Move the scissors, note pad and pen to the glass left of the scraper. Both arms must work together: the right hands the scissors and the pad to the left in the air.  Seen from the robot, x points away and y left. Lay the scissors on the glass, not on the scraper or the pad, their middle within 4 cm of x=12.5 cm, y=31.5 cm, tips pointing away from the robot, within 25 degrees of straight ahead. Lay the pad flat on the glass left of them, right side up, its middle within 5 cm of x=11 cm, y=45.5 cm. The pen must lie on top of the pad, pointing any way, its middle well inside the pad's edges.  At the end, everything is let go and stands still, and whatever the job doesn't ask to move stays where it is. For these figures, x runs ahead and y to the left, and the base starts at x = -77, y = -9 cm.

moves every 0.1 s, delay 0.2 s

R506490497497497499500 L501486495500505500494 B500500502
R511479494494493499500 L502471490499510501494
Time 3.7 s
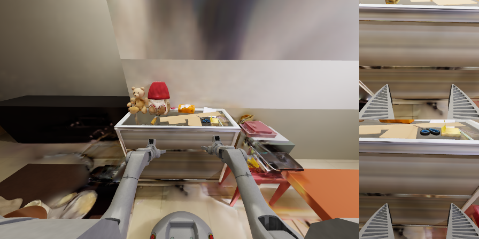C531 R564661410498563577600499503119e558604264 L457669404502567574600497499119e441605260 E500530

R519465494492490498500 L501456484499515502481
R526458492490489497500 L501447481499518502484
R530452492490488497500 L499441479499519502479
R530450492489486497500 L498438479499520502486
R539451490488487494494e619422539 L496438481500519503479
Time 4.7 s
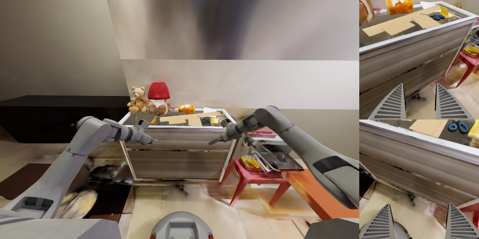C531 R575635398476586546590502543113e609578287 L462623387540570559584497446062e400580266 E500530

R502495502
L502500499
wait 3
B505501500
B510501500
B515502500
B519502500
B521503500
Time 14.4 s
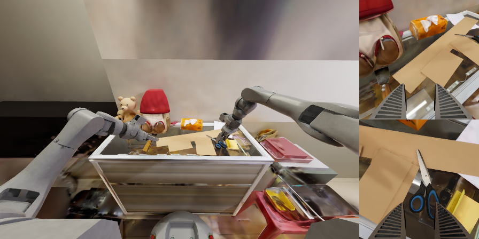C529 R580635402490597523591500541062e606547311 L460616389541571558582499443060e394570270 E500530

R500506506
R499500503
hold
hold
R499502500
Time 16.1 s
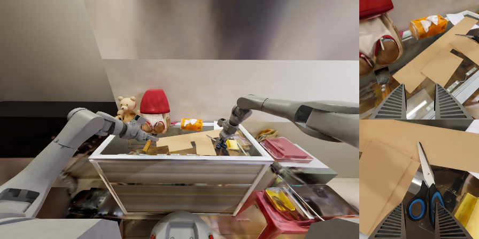C529 R579645403489597523591501542062e606545311 L460616389541571558582499443060e394570270 E500530

R500500500
R500500500
hold
hold
hold
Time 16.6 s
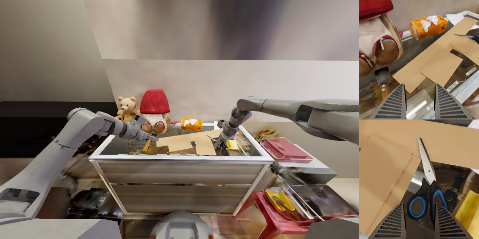C529 R579646402489597523591500542062e607544311 L460616390541571558582499443060e394570270 E500530

R500499502
R500498503499499500500
R501499502499499499494
R502500502499500499494
R502501500499500499488
R502501500500500499488
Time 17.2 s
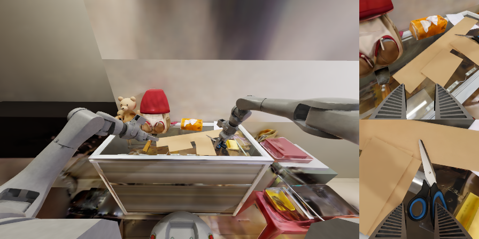C529 R579646402489597522591501542058e606543312 L460616390541571558582499443060e394570270 E500530

R502501499500500499488
R502501499500500500494
R501501499500500500494
R500501500500500500494
R500501500500500500504
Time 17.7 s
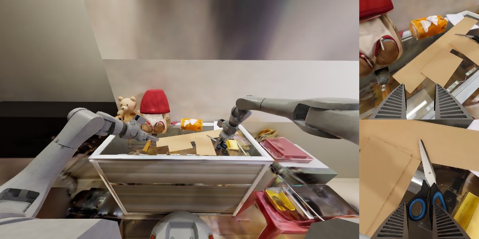C529 R579646402490597522591500542051e606543312 L460616390541571558582499443060e394570270 E500530

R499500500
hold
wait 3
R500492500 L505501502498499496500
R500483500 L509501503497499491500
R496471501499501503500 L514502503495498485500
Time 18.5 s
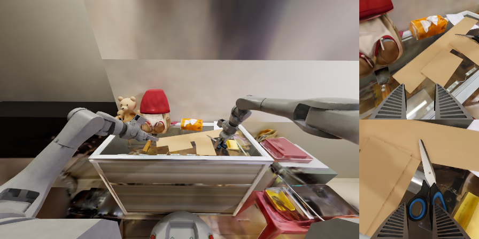C529 R579646402490597522591500542051e606543312 L460616390541570558582498443060e394570270 E500530

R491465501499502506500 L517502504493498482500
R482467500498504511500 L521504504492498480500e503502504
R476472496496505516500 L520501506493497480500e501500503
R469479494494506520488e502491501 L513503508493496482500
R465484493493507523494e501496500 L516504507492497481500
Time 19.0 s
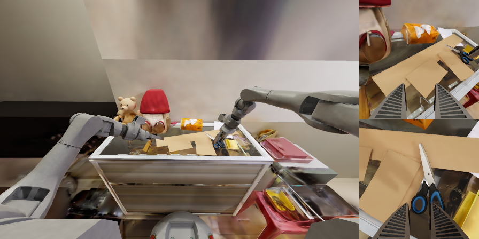C529 R572632399475595518591517538042e607539312 L470616391561560551578466448060e397574272 E500530

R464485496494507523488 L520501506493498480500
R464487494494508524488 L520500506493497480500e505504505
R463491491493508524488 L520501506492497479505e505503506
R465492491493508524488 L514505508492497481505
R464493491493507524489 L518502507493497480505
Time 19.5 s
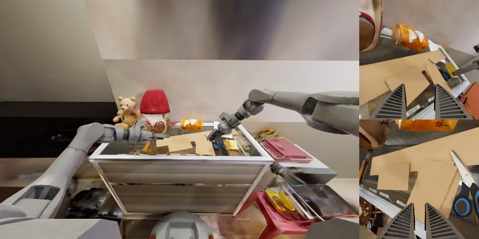C529 R552624395439578512578558522019e608541311 L480618393577543547562434458061e401577274 E500530

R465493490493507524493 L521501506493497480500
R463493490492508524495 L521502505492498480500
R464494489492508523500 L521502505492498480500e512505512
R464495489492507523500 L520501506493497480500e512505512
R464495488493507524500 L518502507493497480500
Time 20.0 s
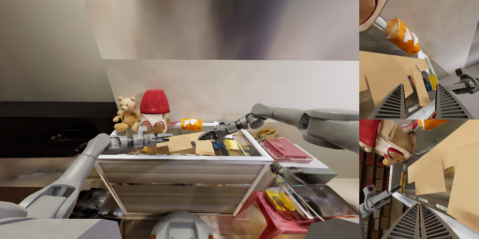C529 R531617390412546514546588503000e608553307 L490618395587520546536411471065e407581278 E500530

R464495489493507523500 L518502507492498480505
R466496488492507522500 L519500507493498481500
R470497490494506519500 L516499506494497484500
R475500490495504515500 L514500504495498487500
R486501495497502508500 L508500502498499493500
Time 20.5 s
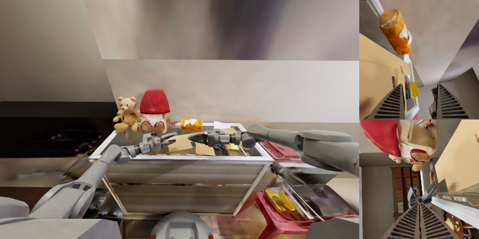C529 R514612385403510522507599489000e607565300 L498619398587497549506401484068e414583284 E500530

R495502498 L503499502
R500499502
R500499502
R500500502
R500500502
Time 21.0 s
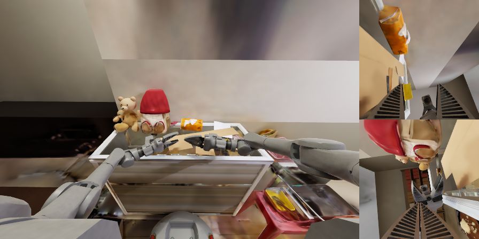C529 R510612383403503523500599486000e605570298 L500619398586493550500401486068e417584286 E500530

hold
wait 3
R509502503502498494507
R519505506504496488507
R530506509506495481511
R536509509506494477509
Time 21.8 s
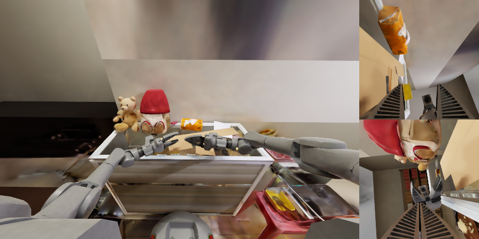C529 R512612384403507522505599488001e606568299 L500619399586493550500401486068e417584286 E500530

R540507511507492476513
R541507512507492475509
R540504514508493475512
R541506513508492474509
R542506512508492474513
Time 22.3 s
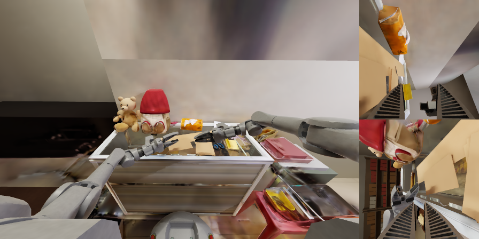C529 R531618389411544514545589502019e608554306 L500619399586493550500401486068e417584286 E500530

R541504513508492474509
R542505512507492474512
R541505512507493475509
R540506511508493475513
R543507511508492474509
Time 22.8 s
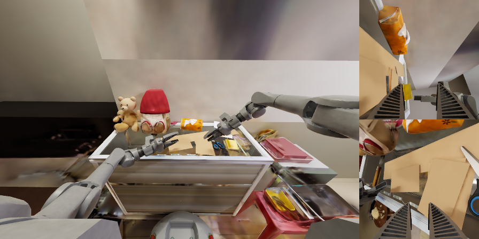C529 R554622395441580513580555523039e608540311 L500619399586493550500401486068e417584286 E500530

R544508511507492474512e500479504
R542507511507492474509
R533506514507493479511
R529513511506495482508
R521522506504497487504
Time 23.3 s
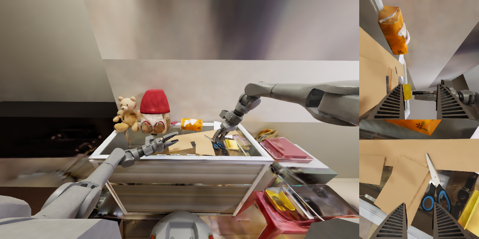C529 R572627400475595518591517537056e609533312 L500619399586493550500401486068e417584286 E500530

R513528502502497493500
R508530499500499496500
R505526498e497506502
R503516498e498501501
R502503502
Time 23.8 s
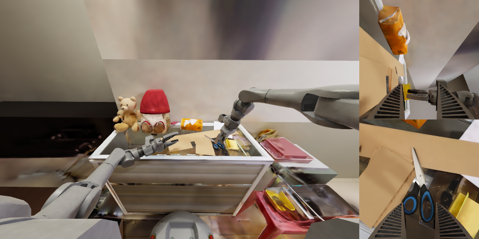C529 R579639402489597522591501541061e608535312 L500619399586493550500401486068e417584286 E500530

R501498503
R502500501
R503500500
R503500500
R502500501
hold
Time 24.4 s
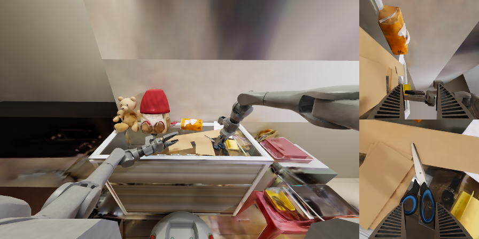C529 R580640402490597522591500541061e608536313 L500619399586493550500401486068e417584286 E500530

hold
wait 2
R499502500498500499495
R498503500496501499495
R498504500494501497488
R498506499493502496488
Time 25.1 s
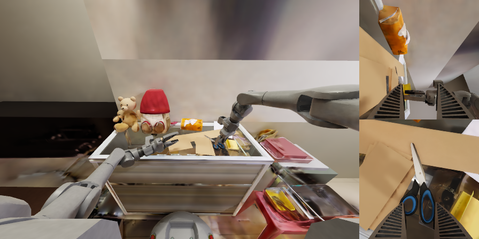C529 R579640402490597520591501541056e604536315 L500619399586493550500401486068e417584286 E500530

R496506499494502497488
R497507498495501497492
R499506497497500498500
R499504497
R503504496e498497502
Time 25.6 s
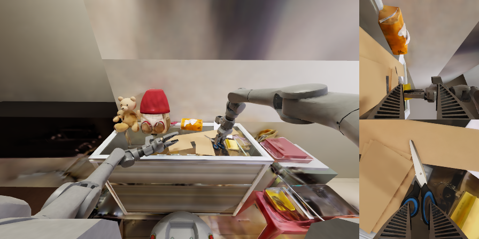C529 R577641403494599512592501538037e593536321 L500619399586493550500401486068e417584286 E500530

R503504496
R498498502
R498499501
hold
hold
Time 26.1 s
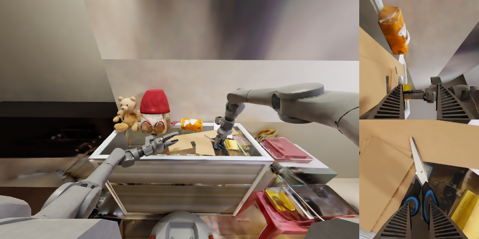C529 R578642402495599512592501538037e593536321 L500619399586493550500401486068e417584286 E500530

hold
hold
hold
hold
hold
hold
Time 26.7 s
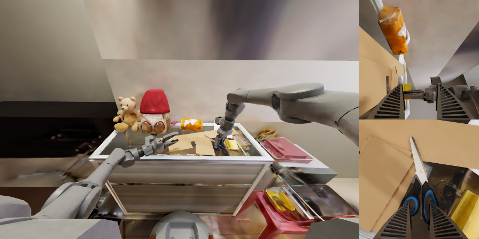C529 R578642402495599511592500538037e593536321 L500619399586493550500401486068e417584286 E500530

hold
R500502501
R500505500
R500506500500499500500
R500506499
R501507499
R501508499
R502509499
R502507500e497498502
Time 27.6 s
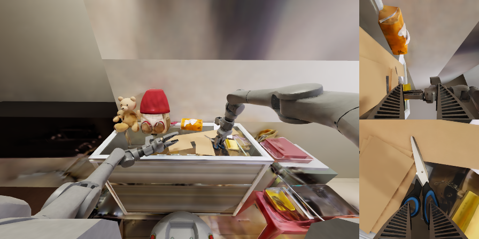C529 R578644402494599512592501539037e592536321 L500619399586493550500401486068e417584286 E500530

R502506500e497497502
R496499505
R497500503
R499502502
R500503501
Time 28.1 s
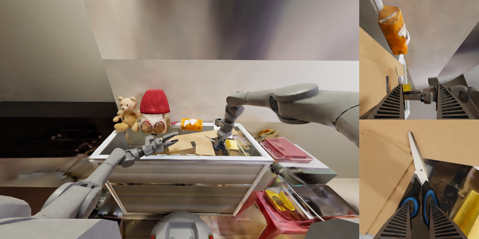C529 R578646402495599511592500539037e592536321 L500619399586493550500401486068e417584286 E500530

R500504500
R500505500
R500506499
R500506499
R500506499
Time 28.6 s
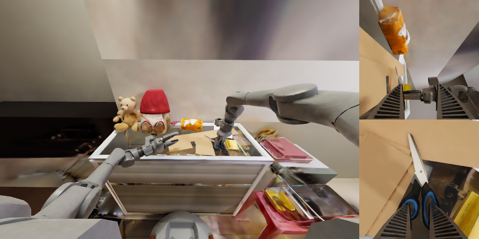C529 R578646402495599512592500539037e592536321 L500619399586493550500401486068e417584286 E500530

R500505499
R500500500
hold
hold
hold
hold
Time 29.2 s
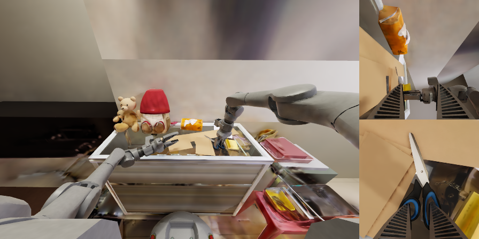C529 R578647402494599512592501539037e592537321 L500619399586493550500401486068e417584286 E500530

R503501499500499499494
R505501498500498499494
R503502499
R502502500
R502503500
R500500500
hold
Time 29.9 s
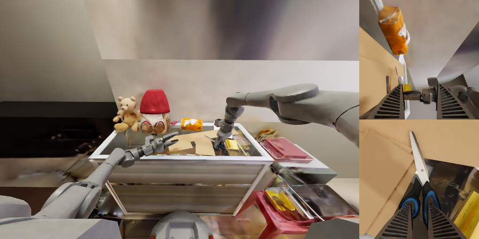C529 R578647402495599511591500540031e593536321 L500619399586493550500401486068e417584286 E500530

R500500500
hold
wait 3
R500500500500500501494
R500501500500500501494
R500501501500500500488
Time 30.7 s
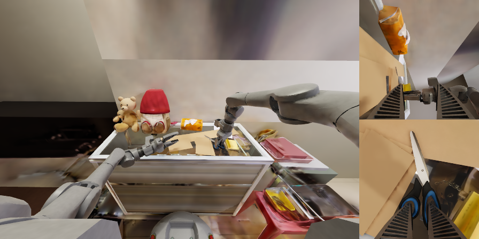C529 R578647401495599511591500541028e593536321 L500619399586493550500401486068e417584286 E500530

R500500501500500500488
R500501501500500500489
R500501500500500500490
R500501500500500500494
R500501500500500500494
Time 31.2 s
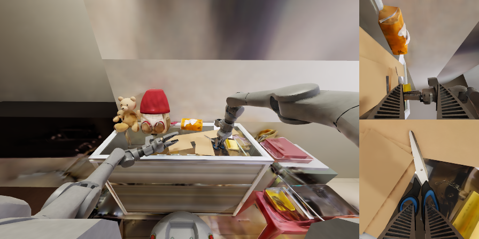C529 R578647402495599511591500541018e593536321 L500619399586493550500401486068e417584286 E500530

R500500501500500500494
R501498502500500500504
R502495502
R502492502
R502489502
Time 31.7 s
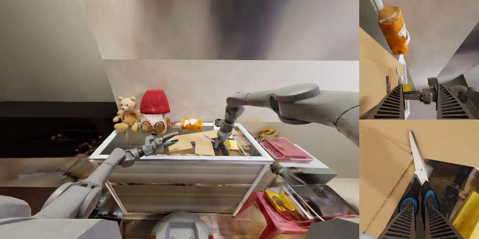C529 R578646402494599511591500541017e593536321 L500619399586493550500401486068e417584286 E500530

R502493501
R502497500
R502499500
R502499500
R502499500
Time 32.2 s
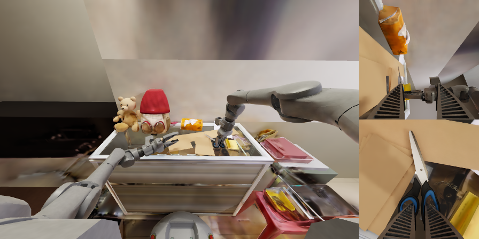C529 R578644402494599512591500541017e593534321 L500619399586493550500401486068e417584286 E500530

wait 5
R500491500
R500482500
R495474500499501503500 L500500500500501500500
R489469499499502506500 L499500500
R481471497498504512500
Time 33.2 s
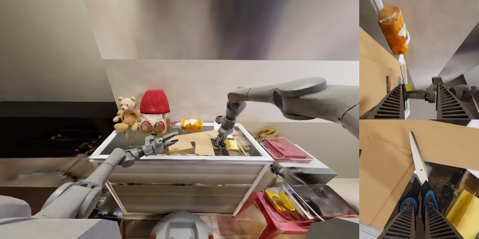C529 R579639402494599511591501541017e594532321 L500619398586493550500401486068e417584286 E500530

R470475494496506517500 L499500500500501500500
R463482492495507522500
R457487491494508525500 L499499500500502499500
R457492489494509525500
R456494489494508525500e505517496 L498498501
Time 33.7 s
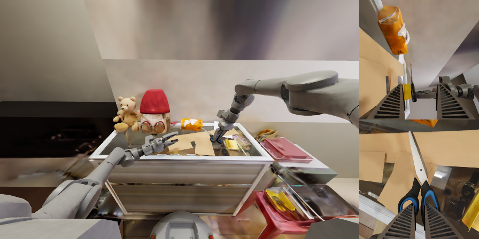C529 R567627398469595506591528532017e596529320 L499619398587492549499401485068e417583287 E500530

R458494487493508526500
R460495489493508525500
R459495488494508525500 L499500499499502500500
R458494488494508525500e509527489 Le499493509
R461495487493508525500 L499498500
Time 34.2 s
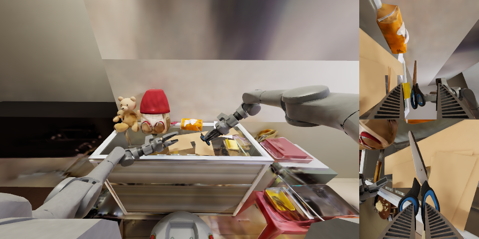C529 R545622392431572503572568514017e598539318 L499619398588492548499401485068e417582289 E500530

R460495487493508526500 L498498501501501499500
R461495488493509526500
R461495487493509525500 L499500502
R463497487493508524500
R464497487493507523500 L499500500500501500500
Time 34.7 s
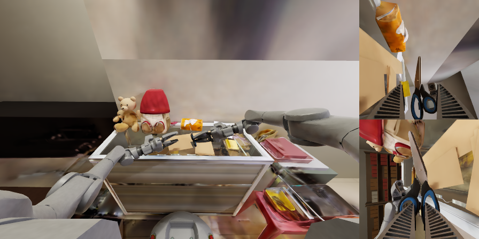C529 R522616385406531510531595496017e601554311 L499618398588491546498401485068e416580291 E500530

R468497490494506520500
R473497491495505517500
R485499496498503509500
R494500499499502503500
R498497503
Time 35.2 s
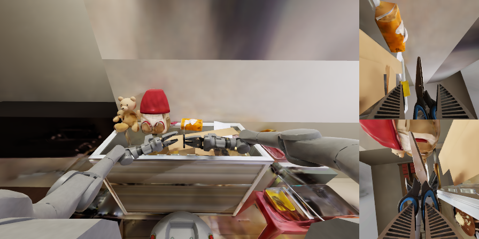C529 R509614381401505516502599486017e600566305 L499618398589491545498401485068e416579292 E500530

R500498503
R500498504
R500498504
R499498503
R500499502
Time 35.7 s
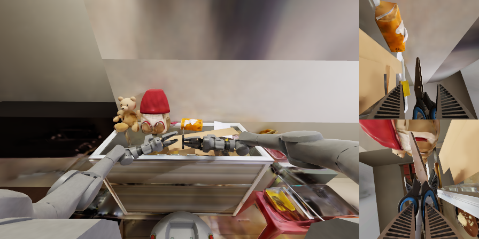C529 R508614380402503517501599485017e601567304 L499618398589491545498401485068e416579293 E500530

hold
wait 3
L505500503
L511499505
L517498508
L520497510499501500500
